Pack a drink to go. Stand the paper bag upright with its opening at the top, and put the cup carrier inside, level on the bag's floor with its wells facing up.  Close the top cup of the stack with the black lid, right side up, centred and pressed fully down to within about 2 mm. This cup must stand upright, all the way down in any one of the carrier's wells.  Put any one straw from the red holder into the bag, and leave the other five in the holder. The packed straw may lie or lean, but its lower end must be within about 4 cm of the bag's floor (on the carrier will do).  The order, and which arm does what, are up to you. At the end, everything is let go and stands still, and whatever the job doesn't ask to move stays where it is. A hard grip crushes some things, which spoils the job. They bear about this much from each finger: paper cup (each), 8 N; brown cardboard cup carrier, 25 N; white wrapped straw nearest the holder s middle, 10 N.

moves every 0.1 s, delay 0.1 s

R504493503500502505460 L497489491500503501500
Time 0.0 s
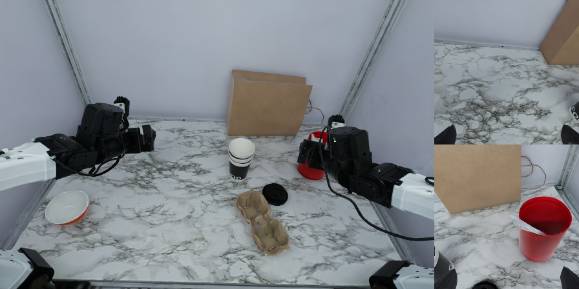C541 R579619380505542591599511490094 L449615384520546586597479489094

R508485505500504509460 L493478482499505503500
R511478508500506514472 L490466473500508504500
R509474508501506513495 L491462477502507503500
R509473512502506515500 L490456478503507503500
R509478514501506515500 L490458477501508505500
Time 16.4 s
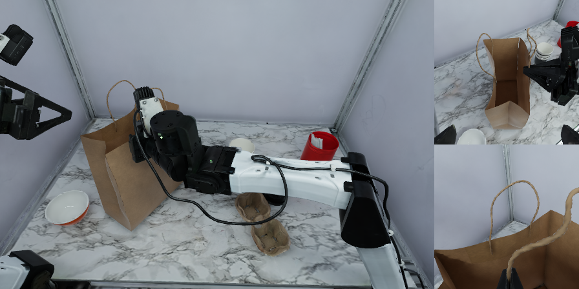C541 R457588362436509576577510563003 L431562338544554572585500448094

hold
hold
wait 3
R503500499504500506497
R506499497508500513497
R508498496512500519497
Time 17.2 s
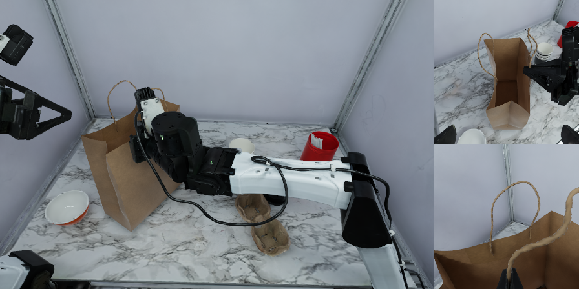C541 R458589361435505576576512564003 L431562338544554572585500448094

R508495495514500523497
R510497493511500518532
R514500490507500512532
R520500480503500506525
R526493470502500504500
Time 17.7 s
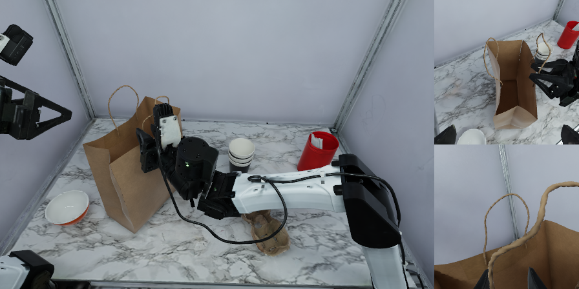C541 R463591359436486576573518566034 L431562338544554572585500448094

R531490466498501500500
R533494468494502497500
R535509479487503490500
R535528489481504483500
R535546497477504478500
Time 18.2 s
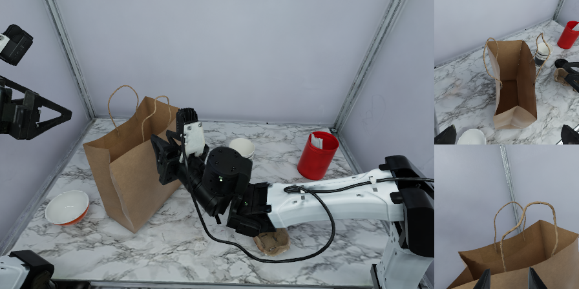C541 R477583346435489575572523566034 L431562338544554572585500448094

R534558500475504475500
R524559501480503477500
R525563504480503477500
R529564506479503476500
R526557505482503479500
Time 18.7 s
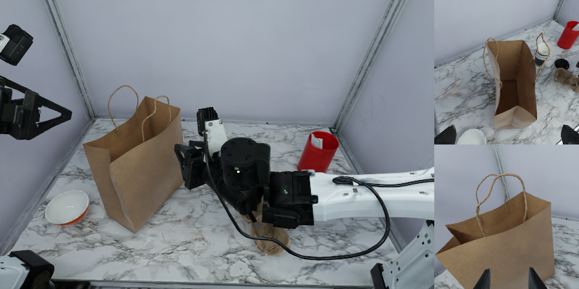C541 R487592345436517575576523560034 L431562338544554572585500448094

R532552507481504480540
R535552506480504480540
R531549506482503481540
R535551506481503480520
R537551504479503479514
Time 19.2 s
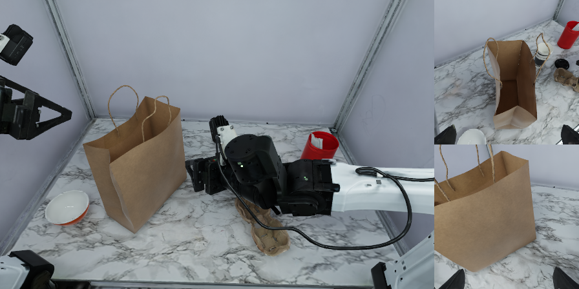C541 R498602346441540570581523555090 L431562338544554572585500448094

R533546503482503481500
R536546503480503481500
R538544501480503481500
R533537502482503483500
R536537501481503483500
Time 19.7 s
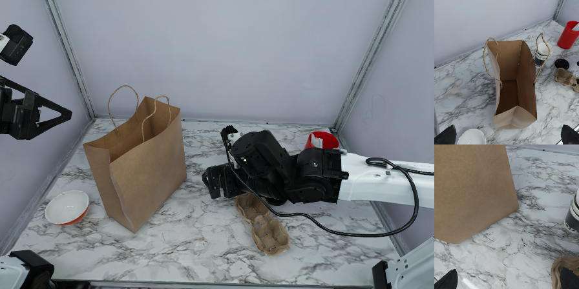C541 R510615347452563561585519549093 L431562338544554572585500448094

R538537500480503482500
R533531500483503484500
R535531500482503483500
R536532499481503483500
R532528500483503485500
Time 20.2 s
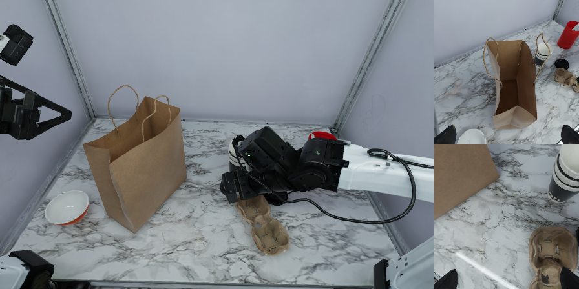C541 R520624347463580548589515544093 L431562338544554572585500448094

R535533500481503483500
R535537498479502481500
R530534498482501482500
R529537498481501481500
R527536495482500482500
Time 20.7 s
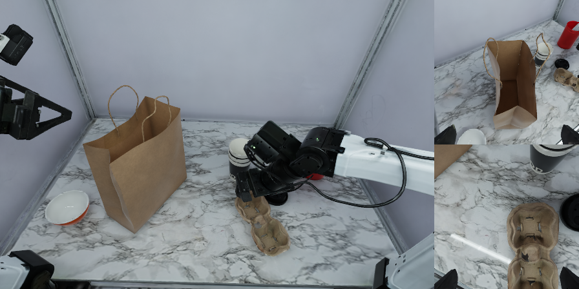C541 R531632348475591533592512538093 L431562338544554572585500448094

R526534496482500482500
R522528498485500485500
R518525497486499486500
R515523497487499487500
R515523497488500487500
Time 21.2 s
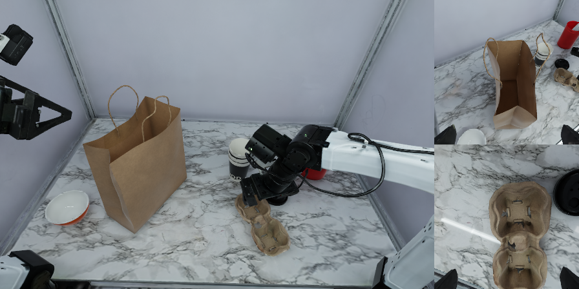C541 R536639348484596521593508536093 L431562338544554572585500448094

R515523497489500487500
R515521497489500488500
R514519498490500489500
R514519498490500489500
R514519498490500489500
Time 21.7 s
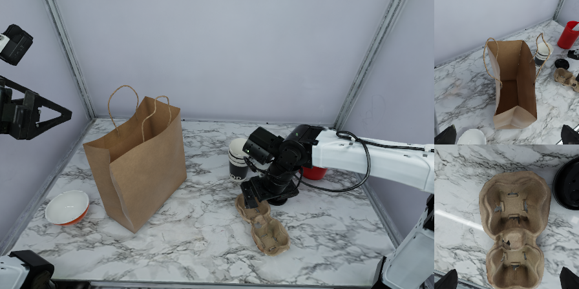C541 R538643348489598514593505536093 L431562338544554572585500448094

R513516497491500489500
R511513498492500490500
R510511498493500491500
R510510498494500492500
R511511498494501492500
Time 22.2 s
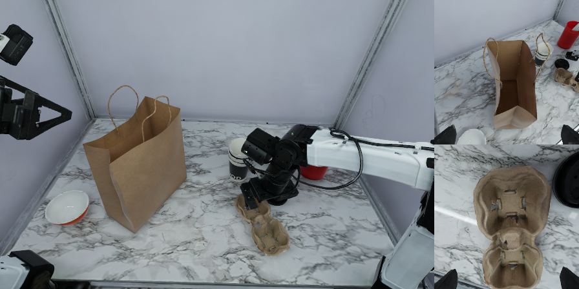C541 R538645348491599512593504536093 L431562338544554572585500448094

R511511498494501492500
R510510497495501492500
R508506497496500494500
R505502497498500497500
R503499498
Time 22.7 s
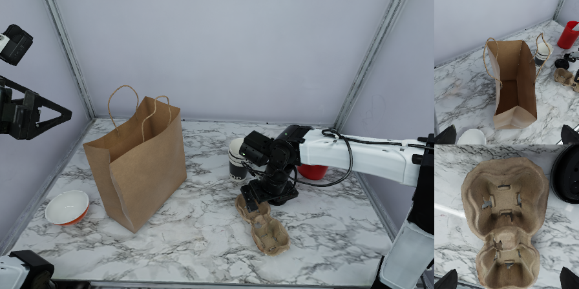C541 R540647347497600507594500535093 L431562338544554572585500448094

hold
hold
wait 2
R499512499501499500500
R499524498501498500500
R500535496
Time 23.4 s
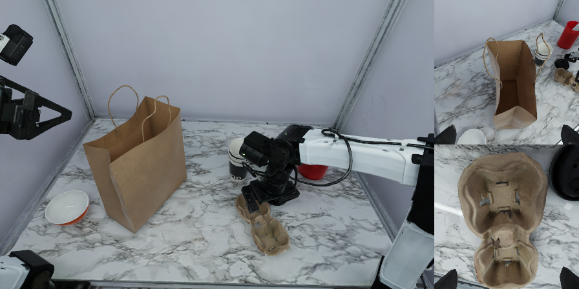C541 R541649347498600506594500535093 L431562338544554572585500448094

R499538496500497500500
R496529499
R494526501501497502500
R495524500
R497524498
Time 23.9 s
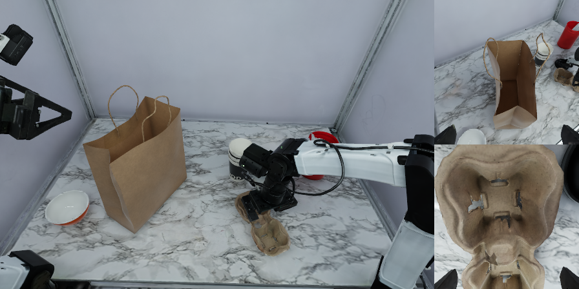C541 R541658346498600506593500537093 L431562338544554572585500448094

R498522498
R497520498
R498518498
R499519497
R500519497
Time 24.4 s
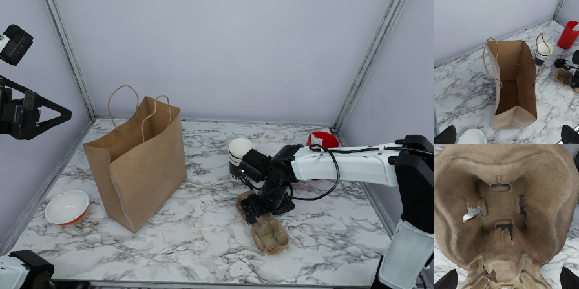C541 R541662347497600507593500537093 L431562338544554572585500448094

R500519496
R500516496
R500513497
R500510496
R500510496
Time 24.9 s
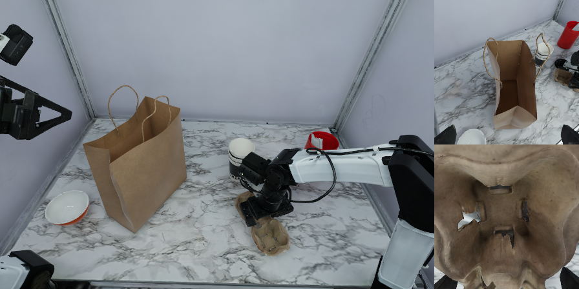C541 R541665347497600507593500537093 L431562338544554572585500448094

R501510496
R501510495
R501508495
R500505497
R498501498
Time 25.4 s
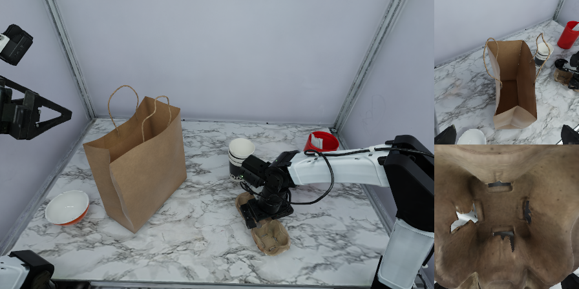C541 R541667346498600506593499537093 L431562338544554572585500448094

R498500499
hold
hold
R500500499500500499495
R500500499500500499495
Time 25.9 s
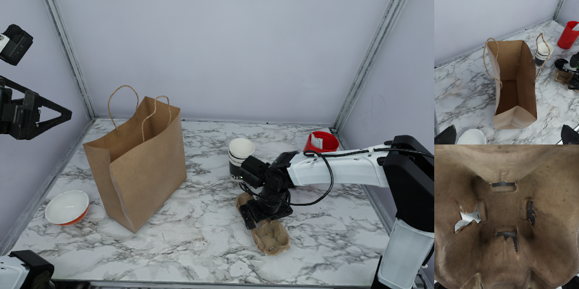C541 R541667346498600507593500538092 L431562338544554572585500448094

R500500499500500499494
R501499500500500500494
R501499500500501500494
R501499500500501500494
R501499500500501500494
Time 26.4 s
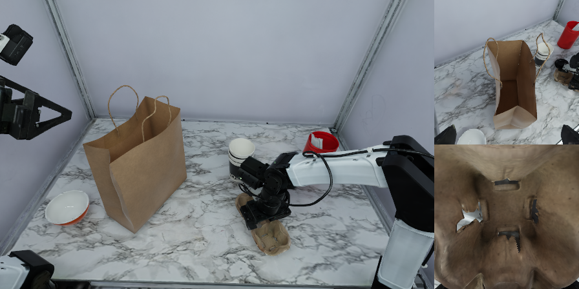C541 R541667346498600506592500538083 L431562338544554572585500448094

R501499500500500500494
R501499500500500500494
R501499500500500500495
R501500500500501500494
R501500500500501500507
